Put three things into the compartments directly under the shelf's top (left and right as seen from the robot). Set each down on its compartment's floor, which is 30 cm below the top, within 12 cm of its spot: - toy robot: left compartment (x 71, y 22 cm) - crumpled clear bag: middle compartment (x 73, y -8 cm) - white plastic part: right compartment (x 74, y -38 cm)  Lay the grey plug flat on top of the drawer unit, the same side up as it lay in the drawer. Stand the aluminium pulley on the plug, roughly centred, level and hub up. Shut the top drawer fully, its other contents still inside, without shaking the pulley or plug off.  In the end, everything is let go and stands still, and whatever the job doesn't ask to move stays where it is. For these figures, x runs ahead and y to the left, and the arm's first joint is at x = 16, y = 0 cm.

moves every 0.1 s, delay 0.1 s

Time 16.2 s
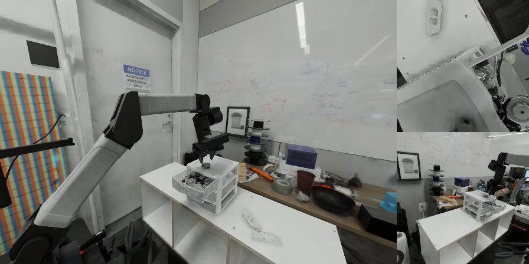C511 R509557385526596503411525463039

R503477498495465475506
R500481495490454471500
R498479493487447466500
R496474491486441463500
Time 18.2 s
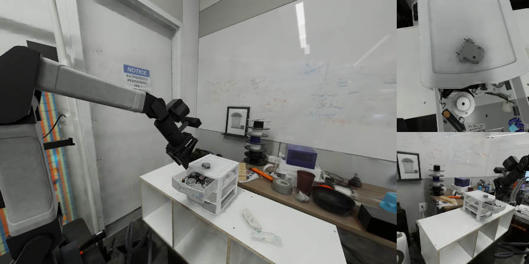C511 R487558371545580541566501425040

R503494503504500496500
R503494503503500496500
R502493502503500497500
R502492501502500497500
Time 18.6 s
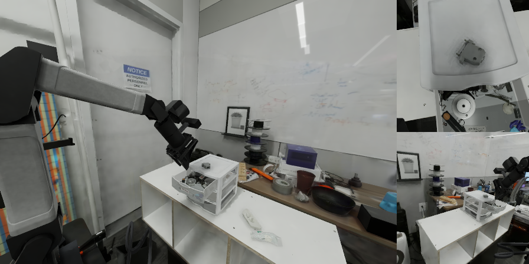C511 R487559372546579542567501425040

R501494500
R500498499
hold
R499503499
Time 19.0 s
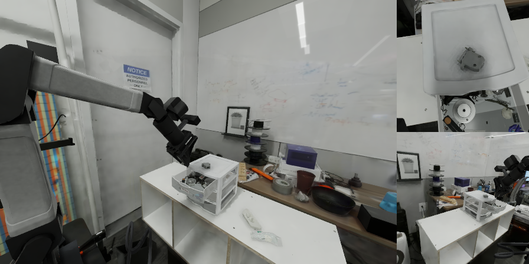C511 R488556373548576544567501426040

R499503499
R499502499
R500502498
R500502498
R500502498
R500502498
R500502498
R500502499
R500502499
R499502499
R499502499
R499502499
R507509506
R513515512
R520526519498501502500
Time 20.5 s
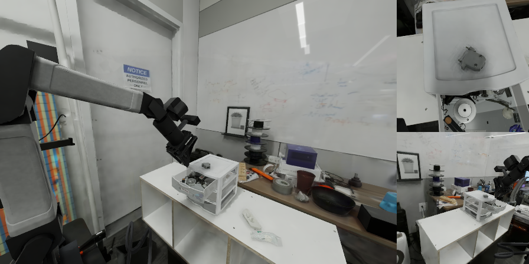C511 R487557373547577543567501426040

R526529526499501502500
R527521527501501500500
R526511526503501498500
R520505520503501497500
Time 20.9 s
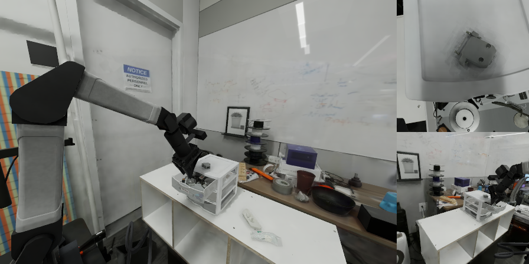C511 R491571376540584537567501426040

R516505516503500498500
R512505512502500498500
R510506511502501499500
R510504511502501498500
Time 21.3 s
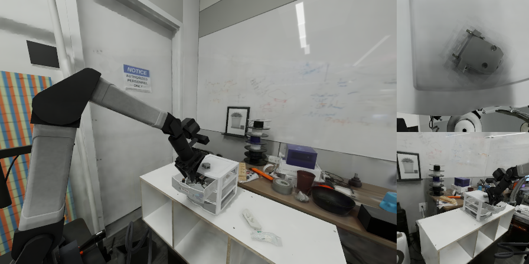C511 R492575377538585535567501426040

R510504511502501498500
R511501511503501498500
R511498511503501497500
R511495511504501496500
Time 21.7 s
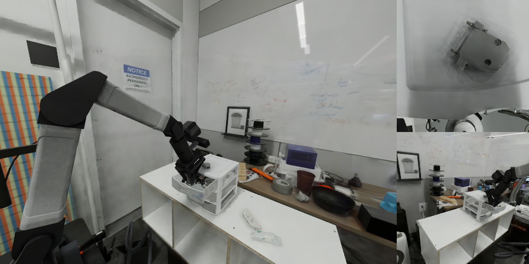C511 R492578377536587533567501426040

R511495511504501496500
R511495511504501496500
R511495511504501497500
R509495510503500497500
R507495508502500498500
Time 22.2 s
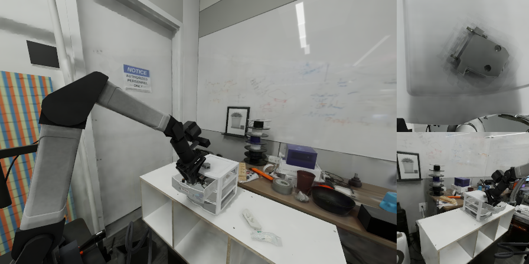C511 R493578378537586535567501426040

R504496505
R502497503
hold
hold
